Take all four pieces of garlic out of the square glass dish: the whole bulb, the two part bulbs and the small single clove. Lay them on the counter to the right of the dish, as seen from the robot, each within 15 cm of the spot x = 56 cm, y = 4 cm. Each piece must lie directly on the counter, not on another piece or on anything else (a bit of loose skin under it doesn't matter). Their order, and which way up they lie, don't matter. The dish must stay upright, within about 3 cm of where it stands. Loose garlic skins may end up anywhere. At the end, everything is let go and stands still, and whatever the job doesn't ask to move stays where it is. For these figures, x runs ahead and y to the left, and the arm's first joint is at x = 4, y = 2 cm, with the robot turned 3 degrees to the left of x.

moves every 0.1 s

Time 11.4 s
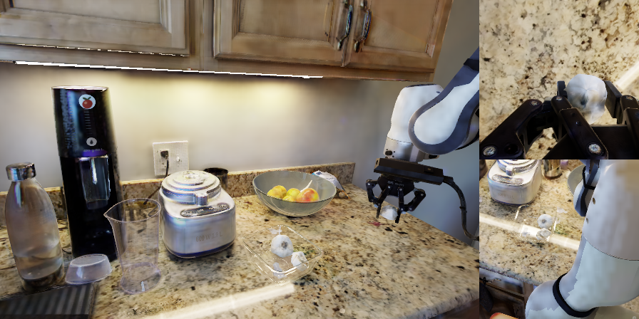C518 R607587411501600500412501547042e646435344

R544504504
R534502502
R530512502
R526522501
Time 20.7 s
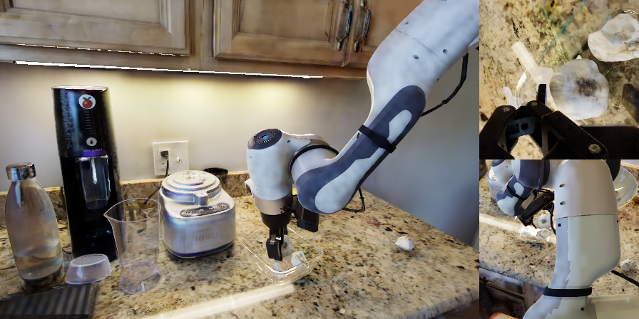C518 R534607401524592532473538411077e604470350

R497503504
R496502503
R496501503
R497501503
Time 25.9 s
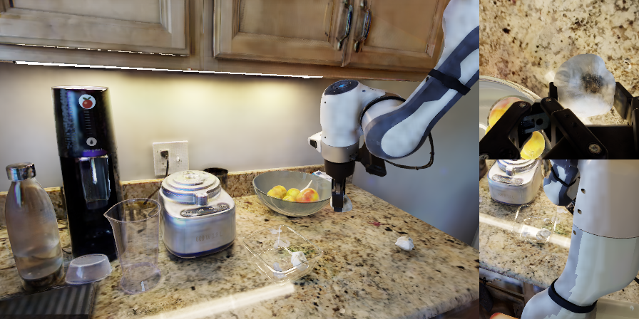C518 R577582422525592530471537412057e629443347

R543496513503498502490
R534496509502497502490
R536496510502497502490
R537496510502498502490
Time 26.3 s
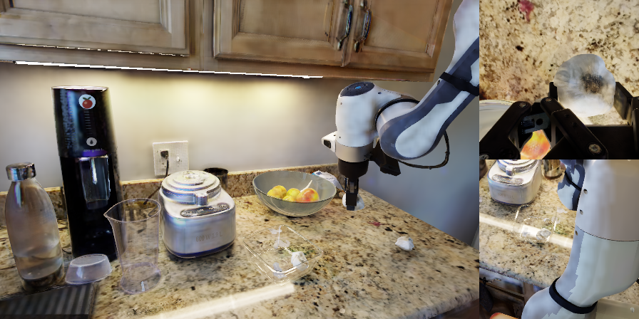C518 R587583426525592530471537412057e633442348

R542496512502498502490
R533496509502498502490
R534499509503498502490
R535502509503497502490
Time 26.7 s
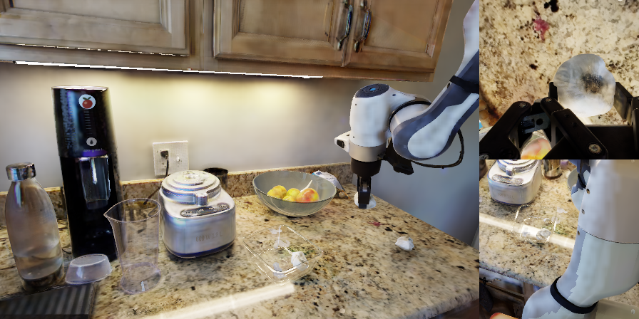C518 R598584431525592530471537412057e636442349

R540505511502497502490
R530503507502498502490
R527512507502498502490
R523522506502498502490
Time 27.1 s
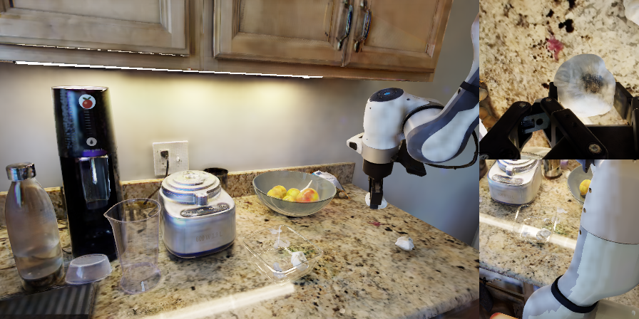C518 R609586435525592531472538412057e639442351

R523532506501498502490
R518541505501499503490
R511542504502500503490
R503539505502500503490
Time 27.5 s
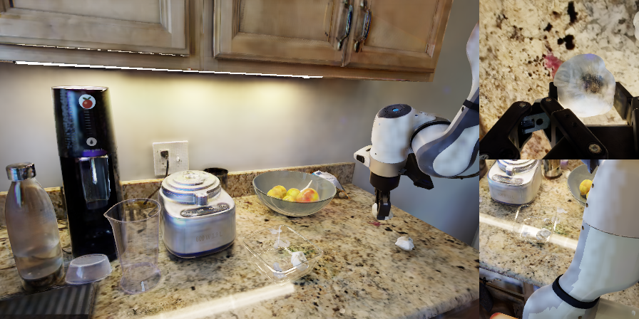C518 R616596435525592530473537411057e638447356

R498533505503500503490
R495526506503500503490
R494517505503500503490
R494513504503501502490
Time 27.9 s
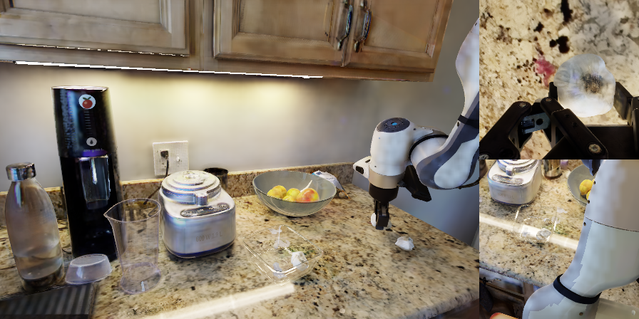C518 R616604436524592530473536411057e636452360

R495511504503501502490
R495511503503500502490
R495511503503500502490
R496512503503500502490
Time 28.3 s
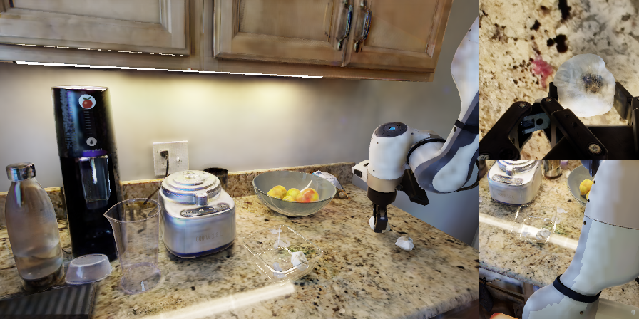C518 R616607436525592530473536411057e635454362

R496512502503500503490
R496509502503500503490
R496506502503500503490
R496503502503500502490
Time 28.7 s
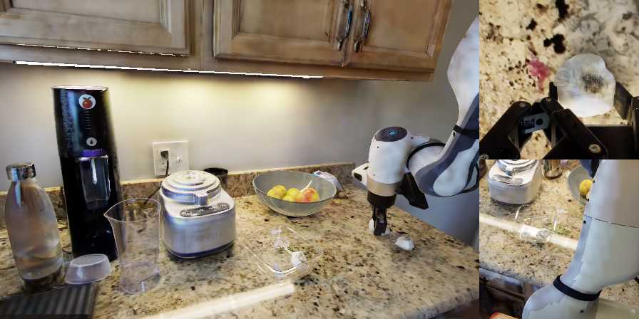C518 R616609436524592530473537411057e634456363

R495501502503500502490
R495501501503500502490
R496501501503501502490
R497501500
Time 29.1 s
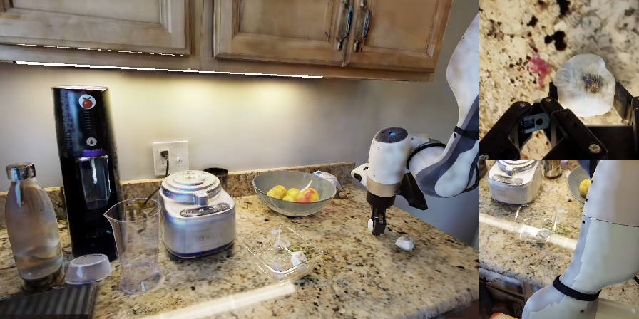C518 R615609437523592532473538412057e633456363

R498501500
hold
hold
hold
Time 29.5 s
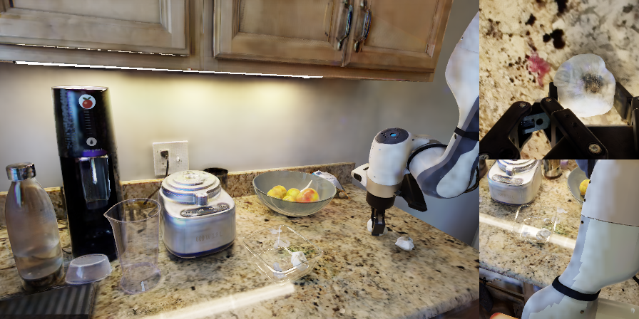C518 R615609437523592533472539412057e633456362

hold
R500500500500499500516
R500499500499499500516
R498493497499500500516
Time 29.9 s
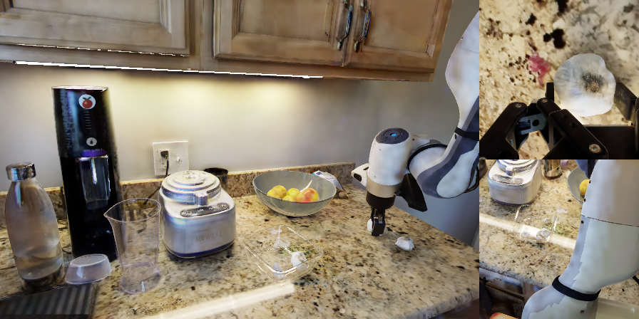C518 R615609437523592533472539412067e633456362

R496486494499500500510
R491468486499502500500
R487450478499504500500
R479436465499511500500
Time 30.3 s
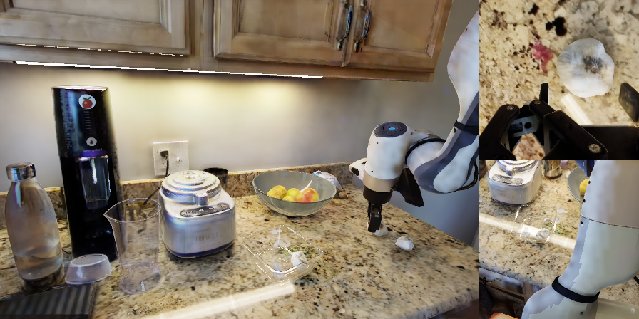C518 R610603436521592534468539414073e633453359

R474428454499516499500
R462438446499523499500
R453451440499527499500
R446471441499531499500
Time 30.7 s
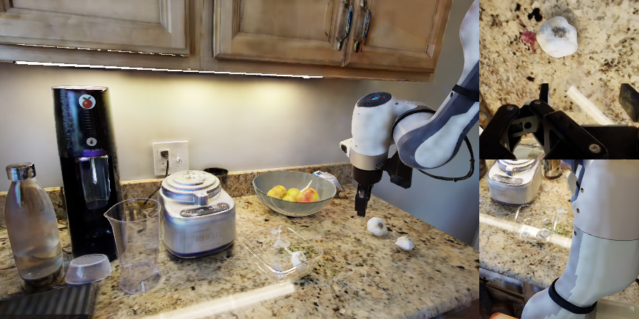C518 R596586426527591530450540423073e632442348

R443487444499534499500
R442497452499535500500
R441502458499535500500
R439506462499536500500
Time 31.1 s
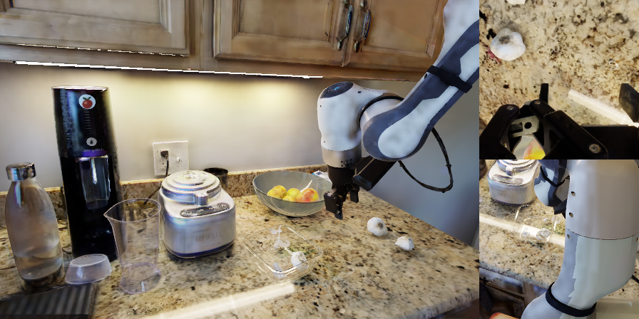C518 R577583412533592522427540445073e625443343

R437508463499536500500
R433509462499536500500
R429509460498535500500
R430509460498532500500
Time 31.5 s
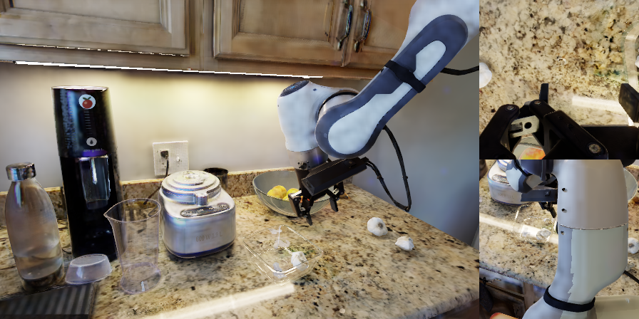C518 R557584401537592512411539475073e615450343

R432509461497529500500
R441508466497523500500
R450507470496518499500
R464505476496513499500
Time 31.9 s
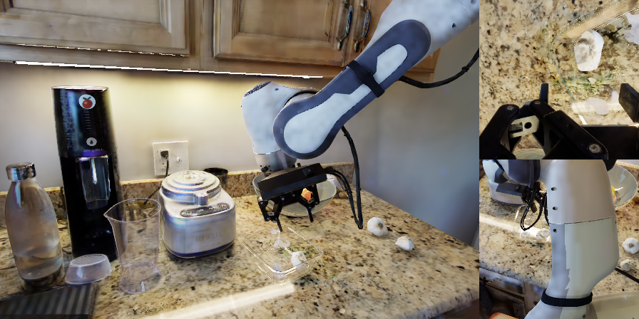C518 R539586393537593506407537495073e606459342

R474504480495509499500
R486502485495506499500
R494501487494504498500
R499500488494503498500
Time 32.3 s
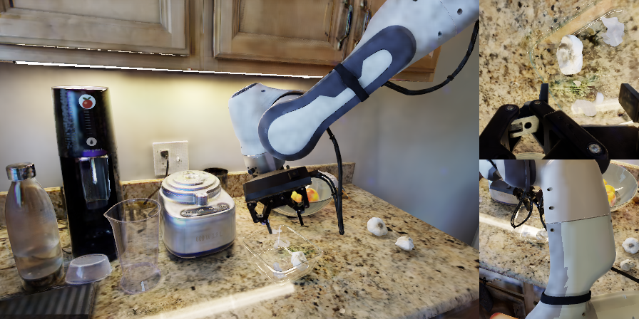C518 R534587392537593505407537500073e603463342

R500499488494502498500
R501499487494502499500
R501499487494502499500
R501499489495501499500
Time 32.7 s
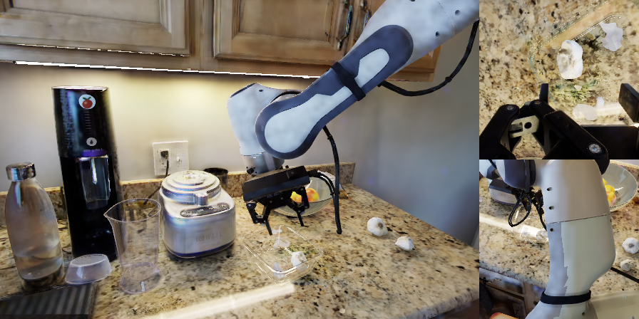C518 R534587390538593502407538501073e602463342

R501499493497500499500
R501500497
hold
hold
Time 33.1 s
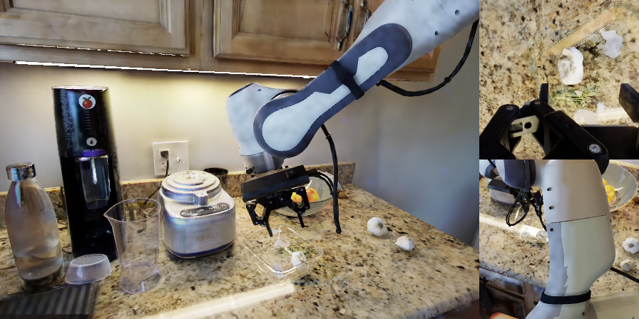C518 R534587388538592500408538501073e602464342

hold
hold
hold
hold
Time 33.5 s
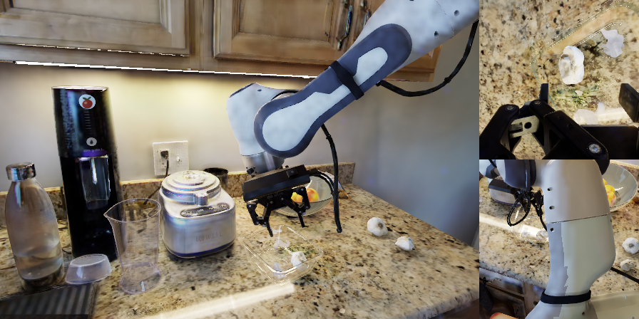C518 R534587389538592500408538500073e602464342

hold
hold
R502506500500499500483
R505512500500499500483
R510525500500499500486
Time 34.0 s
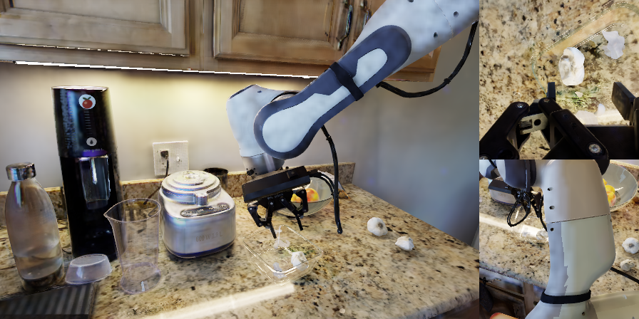C518 R535588388539592499408539500058e602464343

R514535500500498501500
R512530501
R514530502
R513526503502498501500
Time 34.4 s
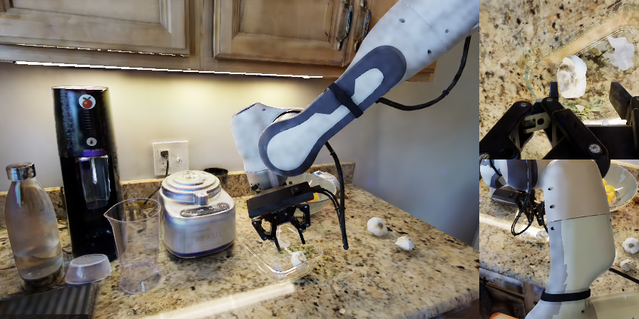C518 R538597388539592497408539499056e602467344

R513524503503498501500
R511519504503498500500
R511516504503498500500
R510514505504498500500
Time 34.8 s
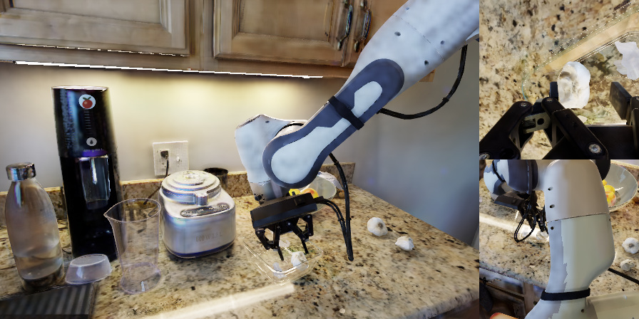C518 R540603387539592496408539498056e601469345

R509513505504498501500
R509512505504498501500
R509511505504498501500
R508508505504498500500
